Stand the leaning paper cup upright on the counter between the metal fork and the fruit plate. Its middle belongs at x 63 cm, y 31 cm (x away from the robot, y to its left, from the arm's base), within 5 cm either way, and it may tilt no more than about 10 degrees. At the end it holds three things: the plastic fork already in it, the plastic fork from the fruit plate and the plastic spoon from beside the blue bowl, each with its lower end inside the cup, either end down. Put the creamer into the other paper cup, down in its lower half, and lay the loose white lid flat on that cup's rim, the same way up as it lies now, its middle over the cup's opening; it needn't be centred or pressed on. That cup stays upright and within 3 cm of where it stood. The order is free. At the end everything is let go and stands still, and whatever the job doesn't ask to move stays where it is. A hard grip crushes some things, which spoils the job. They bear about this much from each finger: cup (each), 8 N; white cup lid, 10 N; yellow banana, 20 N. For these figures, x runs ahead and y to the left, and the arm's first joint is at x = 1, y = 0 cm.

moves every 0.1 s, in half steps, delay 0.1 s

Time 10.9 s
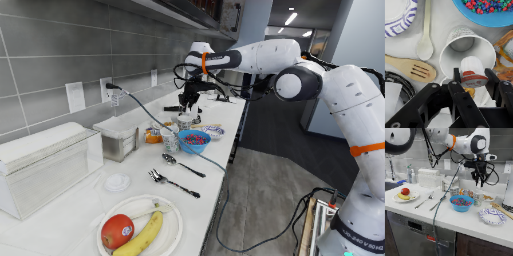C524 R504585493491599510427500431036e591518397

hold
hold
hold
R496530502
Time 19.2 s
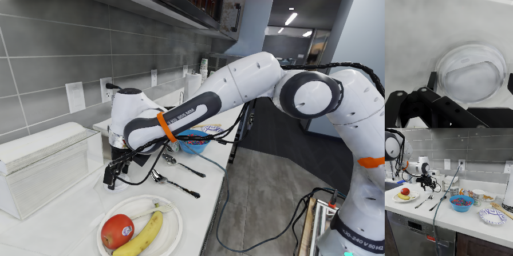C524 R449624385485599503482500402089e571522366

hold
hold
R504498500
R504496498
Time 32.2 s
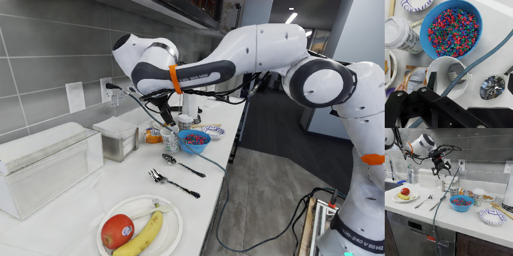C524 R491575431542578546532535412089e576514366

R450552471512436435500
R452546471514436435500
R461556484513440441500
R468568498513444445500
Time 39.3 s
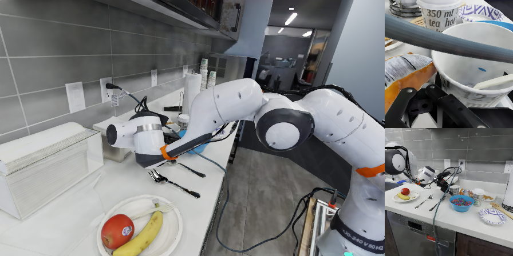C524 R491606452551536578584499446075e564540366

R498502504
R498500504
R496500504
R496500504
R496500504
R496500504
R496500504
R496500504
R496500504
R496500502
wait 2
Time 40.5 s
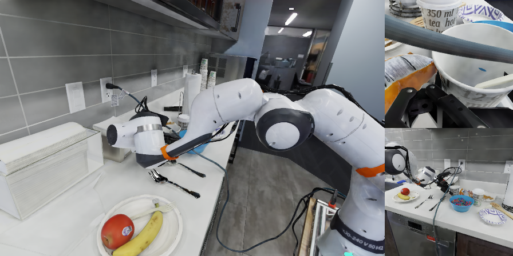C524 R491607452550536578584499446075e564540366

R480494495500490500500
R462490492498482500500
R451482483496474500500
R447476473494470498500
R445470455492464496500
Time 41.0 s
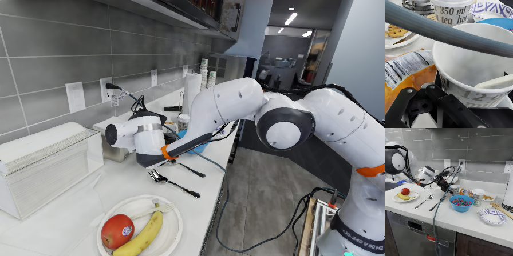C524 R485606452543538582588502453075e564538365

R443466441490458493500
R446466429490452493500
R450466423490450493500
R453464409490448493500
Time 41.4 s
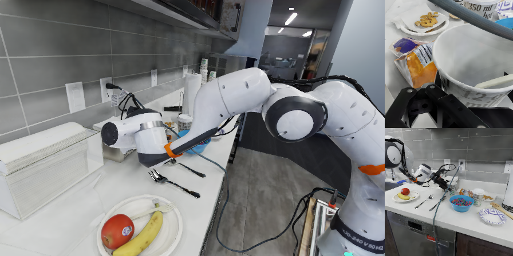C524 R476603446529541587595502468075e566532363

R456464395488444491500
R457466375488440491500
R460466361490438493500
R479476349492444494500
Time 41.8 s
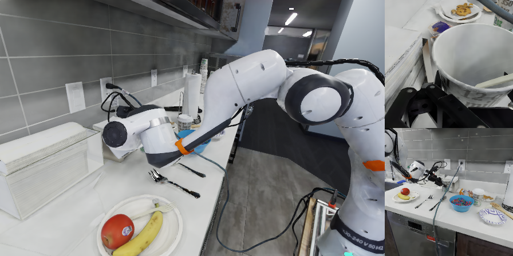C524 R464599430501547589600501498075e571519358

R495484343492452494500
R517496343494462494500
R531504346498470494500
R537516354500476496500
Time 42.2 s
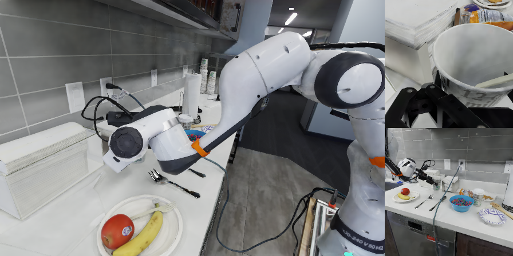C524 R460597407482551584598500521075e578509354

R538524362500478498500
R529542408500484500500
R521556451502490500500
R513560489
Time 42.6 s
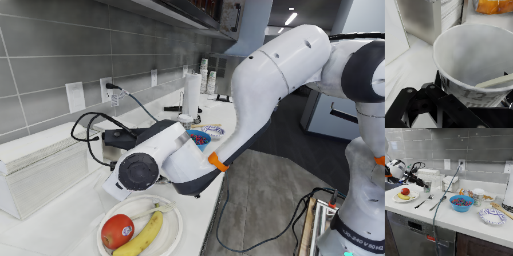C524 R464603387474553581595500530075e581505348

R504558504
R494542506
R490524505
R488510505
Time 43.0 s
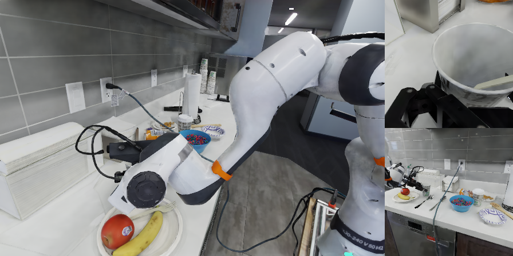C524 R467610386474552581595499531076e580506348

R486504505
R486502505
R486502505
R488502505
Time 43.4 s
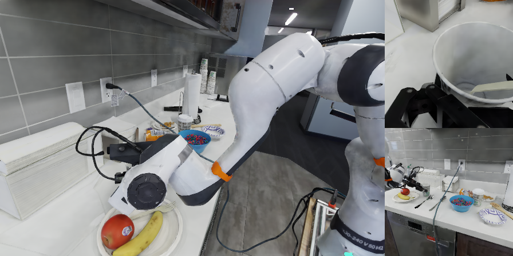C524 R467611386473552581595499532076e579507348

R488502503
R490502501
R494502500
hold
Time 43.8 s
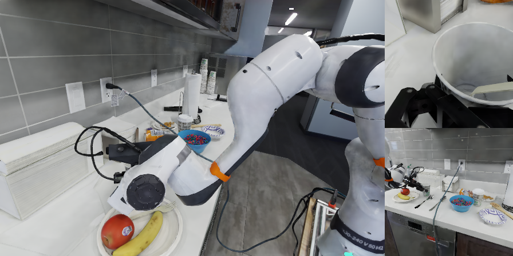C524 R465611387473552581595499532076e579507348

hold
hold
hold
R502498500500500500513
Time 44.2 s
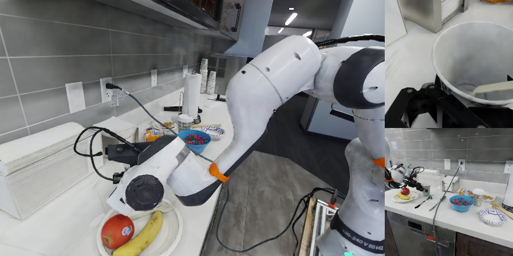C524 R465612387473551581595500532076e578508348

R502498500500500500513
R502498500500500500510
hold
hold
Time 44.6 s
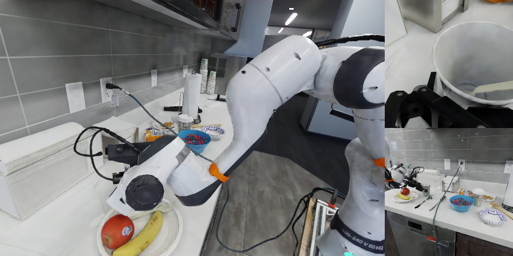C524 R465612387473551581595500532089e578508348

hold
R514476463
R526454427
R533444408492518504500
R546440404484536507500
R547450419469560512500
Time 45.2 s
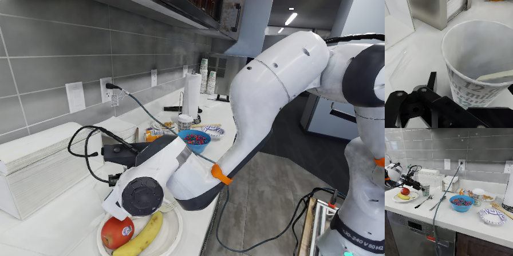C524 R465608378473553580595502530089e580506346

R538462434461574516500
R529474446455584517500
R523484449453586517500
R517496445451588517500
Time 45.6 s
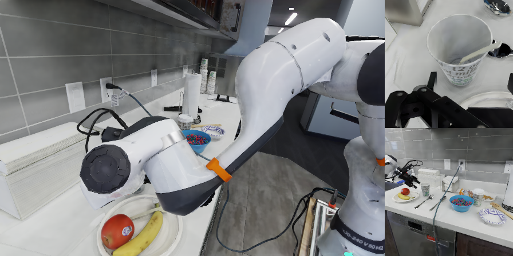C524 R470600369493566575599515495089e581506344

R515502443451590517500
R514504439449590517500
R512502437447590515500
R512500433447588515500
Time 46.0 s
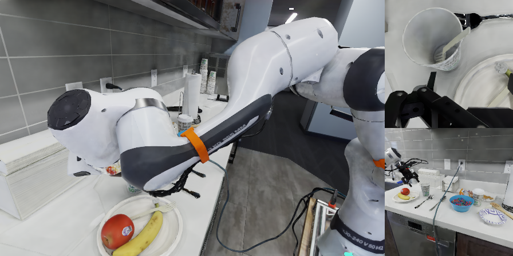C524 R472598362512583555584520450089e578509346

R514496433447588515500
R514494431447588515500
R518490429447586515500
R517492443461560510500
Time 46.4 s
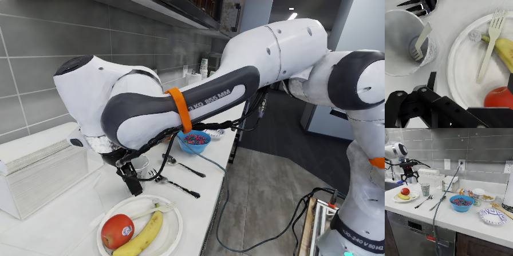C524 R472598355520595524552511415089e576510350

R514492459476536505500
R520494469486516499500
R522498469490506497500
R522498473492502498500
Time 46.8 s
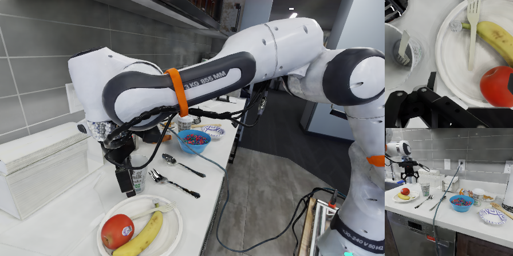C524 R472597352519598510534503406089e577510353

R521498477492502498500
R519498483
R514496493
R508498498
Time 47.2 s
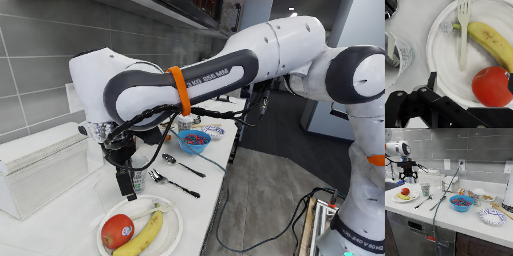C524 R473597349520598507533500406089e578509353

hold
hold
hold
hold
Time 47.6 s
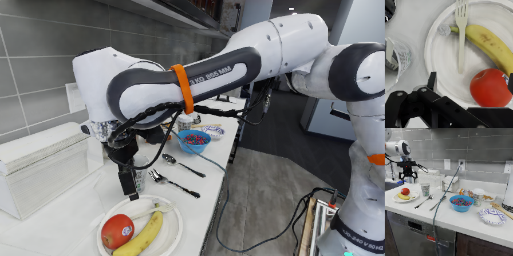C524 R475596349520598506532500405089e579508354

hold
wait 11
R506534504502496494460
R516568509505494488460
R523598513507494482460
